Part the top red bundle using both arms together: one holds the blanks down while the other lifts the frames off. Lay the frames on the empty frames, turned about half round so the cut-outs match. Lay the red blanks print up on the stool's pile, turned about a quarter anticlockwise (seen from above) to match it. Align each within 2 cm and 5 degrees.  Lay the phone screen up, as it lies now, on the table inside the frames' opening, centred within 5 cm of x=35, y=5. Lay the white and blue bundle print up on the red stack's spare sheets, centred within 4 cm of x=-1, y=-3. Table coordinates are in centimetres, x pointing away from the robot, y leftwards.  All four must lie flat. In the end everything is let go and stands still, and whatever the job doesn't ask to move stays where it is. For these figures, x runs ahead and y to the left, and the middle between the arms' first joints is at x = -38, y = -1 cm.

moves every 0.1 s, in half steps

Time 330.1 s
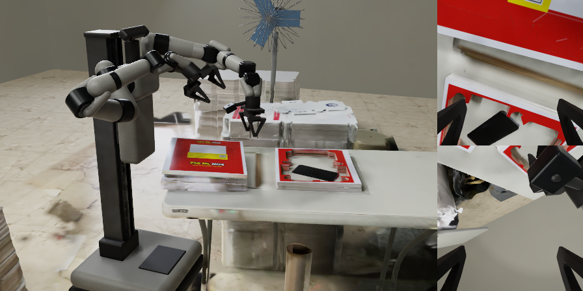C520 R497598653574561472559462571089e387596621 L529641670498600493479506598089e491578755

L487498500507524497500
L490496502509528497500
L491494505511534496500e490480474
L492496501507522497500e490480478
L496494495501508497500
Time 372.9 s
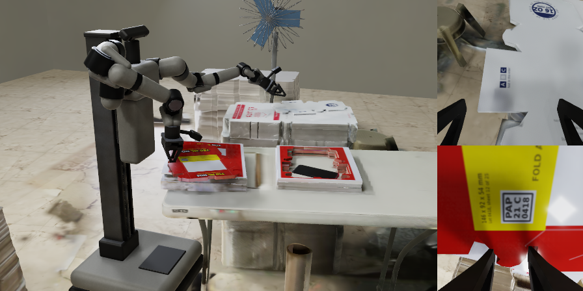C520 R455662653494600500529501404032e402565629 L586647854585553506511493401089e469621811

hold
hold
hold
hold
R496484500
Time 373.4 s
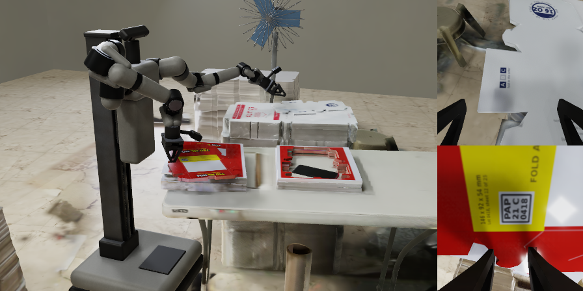C520 R455662653495600500528502404032e402564630 L586647854585553506511493401089e469621811

R493468498
R492456495
R493456498e477462524
R496462500e483460528
R499468496
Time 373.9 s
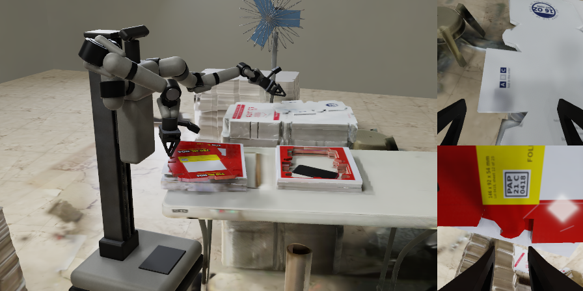C520 R453653653495600501528502404032e397558633 L586647854585553506511493401089e469621811

R502472499
R494480500
R496482500e493476522
R496482500e495472525
R503480497
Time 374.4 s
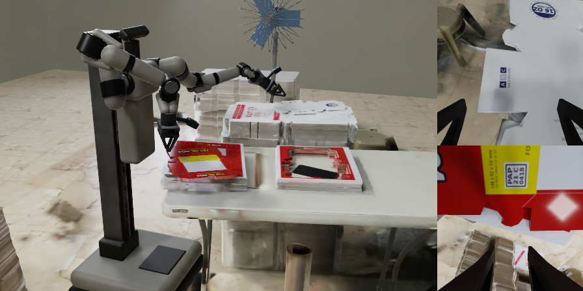C520 R452649653494600500528502404032e395553637 L586647854585553506511493401089e469621811

R504480500
R498490501
R498494501
Re500492506
hold
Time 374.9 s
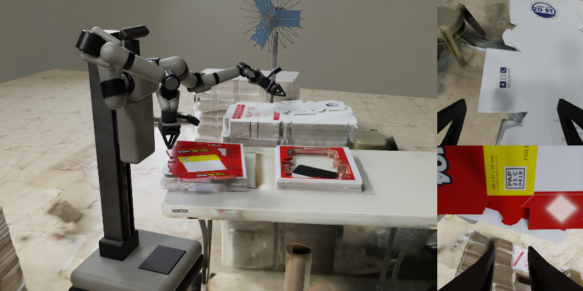C520 R453647653495600500528502404032e394552638 L586647854585553506511493401089e469621811

hold
hold
hold
R499502503e502500499
R504500505504500500500e503502497
R511500513509500501500e508506493
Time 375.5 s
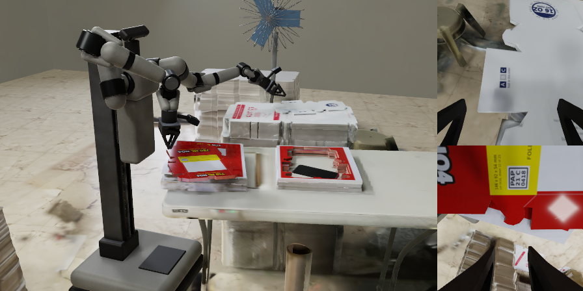C520 R453647654495600503528504404032e395552638 L586647854585553506511493401089e469621811

R520498518513500500500e513510489
R522500519515500501500e518514485
R526502524520500501500e520520480
R531500525522502501500e523524476
R533500526526504501500e524530474
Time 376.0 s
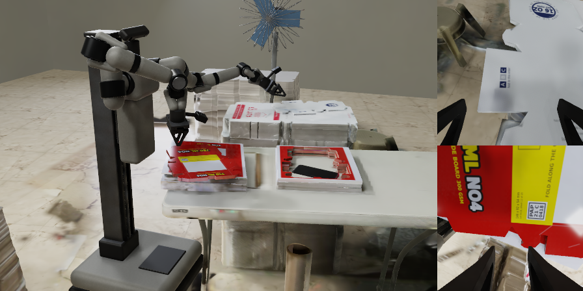C520 R460646660496598517528517406032e399556634 L586647854585553506511493401089e469621811

R536498527529504502500e526534473
R539498526531506503500e526538471
R539498524535508502500e525544469
R540496521537508503500e520550469
R540496511537510503500e520554469
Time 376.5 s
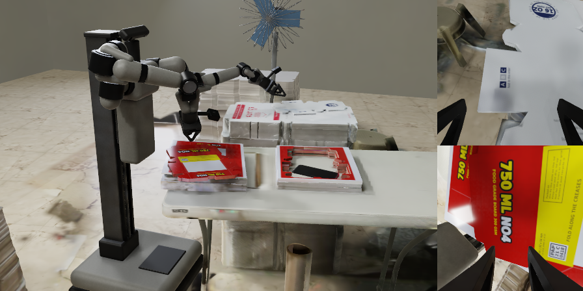C520 R474643668499587549524548415032e406567627 L586647854585553506511493401089e469621811

R542498504539514502500e517560470
R537500497539516502500e510564471
R536502487540516504500e507568474
R532504477542518504500e504570475
R531508467539520502500e498572477
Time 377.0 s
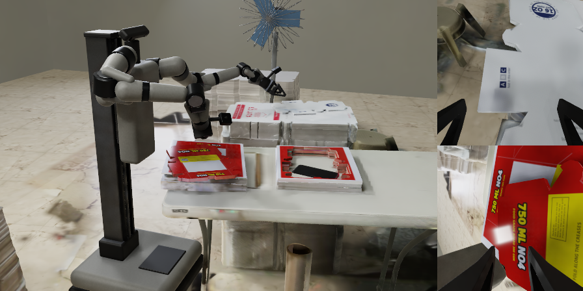C520 R486639666509564576514575435032e408583620 L586647854585553506511493401089e469621811

R523514457539522502500e490574480
R517516449537522503500e486574484
R507522440538524505500e481574488
R500526436536526504500e476572492
R491532431534526505500e469570497
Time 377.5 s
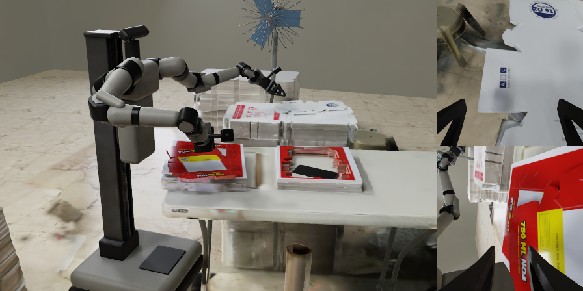C520 R491640652528536589505592461032e404600617 L586647854585553506511493401089e469621811

R482534430531526503500e466568500
R475536428529526504500e461564504
R465536430529526504500e460558506
R459536430525526504500e457552510
R454536434522524502500e455546512
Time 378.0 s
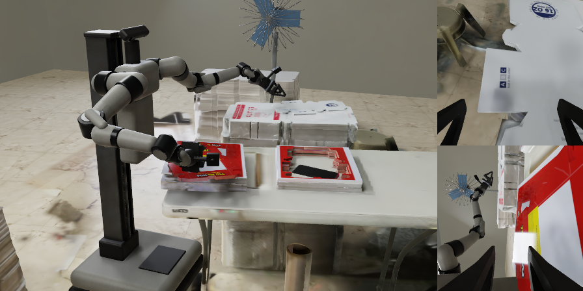C520 R485645633549514586500599484032e394615618 L586647854585553506511493401089e469621811

R449532438520522503500e456542514
R445532444518522504500e457536516
R444526448516520503500e457530516
R445524454516518503500e459526517
R447520460512518504500e461522516
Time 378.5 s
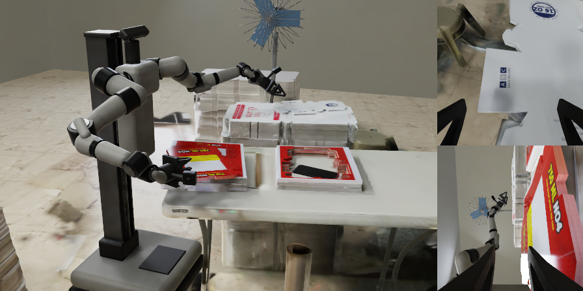C520 R473650619564501577499600499032e384623622 L586647854585553506511493401089e469621811

R451516465510516503500e463516516
R454512472510512503500e469512514
R459510477507510502500e473510514
R465506481505510502500e476508511
R471506485505508502500e480506510
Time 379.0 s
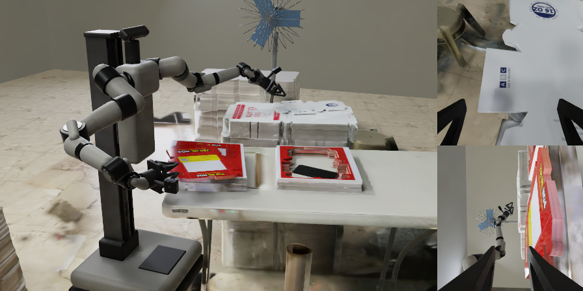C520 R463651612572497570500600505032e377626625 L586647854585553506511493401089e469621811

R477504489505506502500e488504507
R487504494e493502503
R495502498e498500501
hold
hold
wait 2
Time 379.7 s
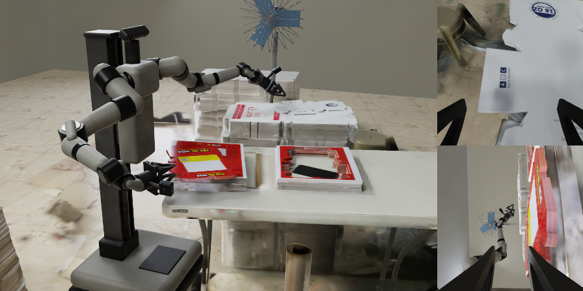C520 R461652611573496568499600506032e375626626 L586647854585553506511493401089e469621811

R500518500496498506500
R504536499489496510500
R504550499490496508500e508466482
R501548497e508466482
R504534505
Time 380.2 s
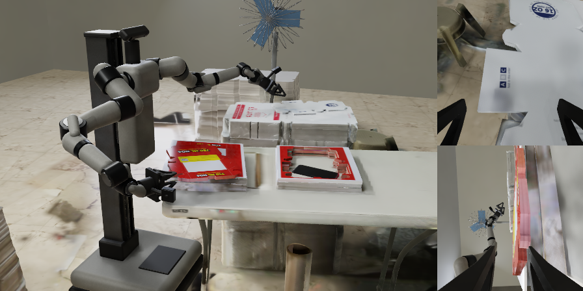C520 R462660611571503570495600501032e377621623 L586647854585553506511493401089e469621811

R509522512
R520508520
R531500527
R533498531e504490494
R529500526e505484492
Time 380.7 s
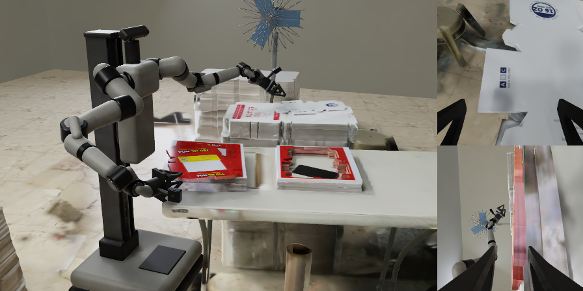C520 R467661616572502569495600502032e377621623 L586647854585553506511493401089e469621811

R518506521
R515506518
R514504514
R515500512
R515500512
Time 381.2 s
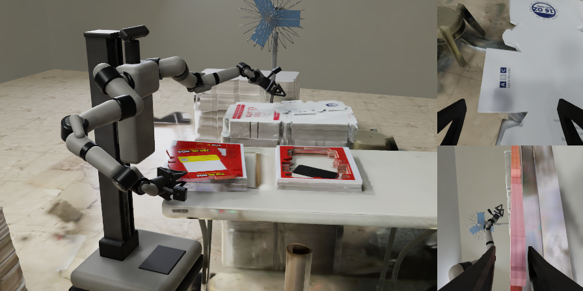C520 R470662620572503570494600502032e378620622 L586647854585553506511493401089e469621811

R513502512
R510500509
R506504504500500500469
R505506502500500500469
R503506501500500500482
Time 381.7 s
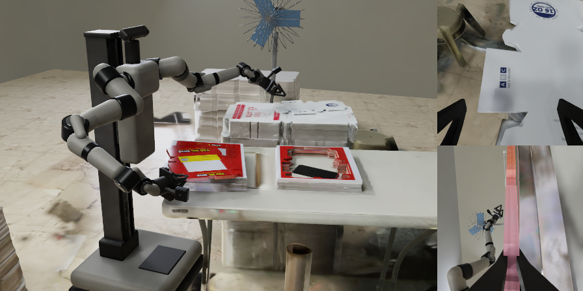C520 R472663621572504570493600502006e379620622 L586647854585553506511493401089e469621811

R504500499499500498495
Re499508503
Re497508503
hold
hold
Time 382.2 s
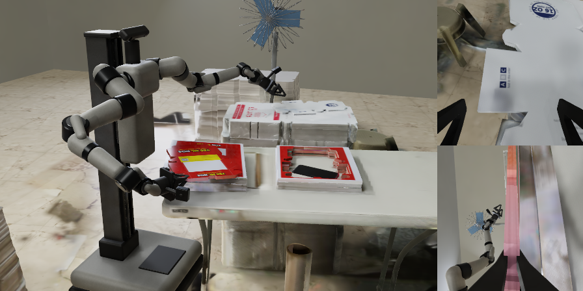C520 R472663621571504570494600501006e379620622 L586647854585553506511493401089e469621811

hold
R497466480503506490495
R492432460503510480495
R493444436504518482495
R496472431505522490495
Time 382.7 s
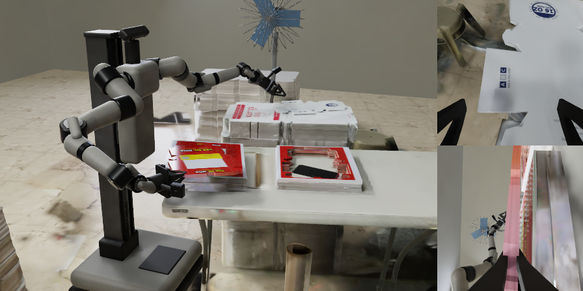C520 R470657612577500564500600500006e377622623 L586647854585553506511493401089e469621811

R496488427503524497495
R502482452502516495495
R505478451502516495495
R506476440502518495495
R504476419502524495495
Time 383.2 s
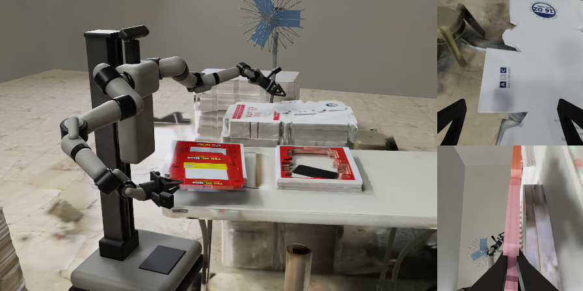C520 R468659597587502549497600501006e377622623 L586647854585553506511493401089e469621811

R506476449500516494495
R510472452501516491495e511510500
R509472437501520491495e517512500
R506474419501526491495
R507476450500516494495
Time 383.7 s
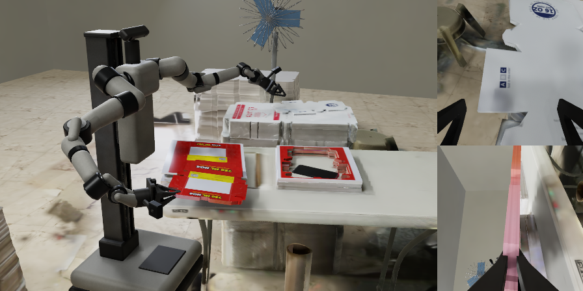C520 R468659582594503534496600501006e381623622 L586647854585553506511493401089e469621811

R510474452500516489495
R508478435500522489495
R507480414500528487495e536516499
R500480419500532487495e519538512
R495484429501536487495
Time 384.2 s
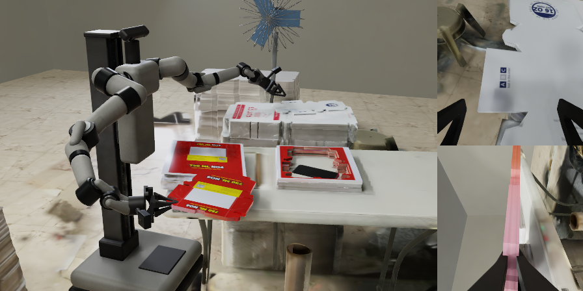C520 R467661567599503516497600501006e385625622 L586647854585553506511493401089e469621811

R483498438502540489495
R477508438502540493495
R464508456500538494495e484578555
R451502467497538493495e482588573
R447498479496542489495
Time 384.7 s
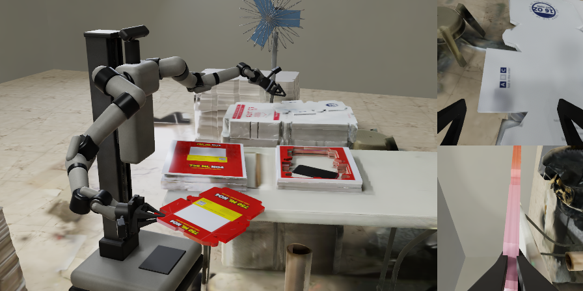C520 R457666553597502478498600500006e381643635 L586647854585553506511493401089e469621811

R449508489497540493495
R454502491497538493495
R460498489497540493495e526566582
R471504490497540493495e551566581
R482518492498540488495
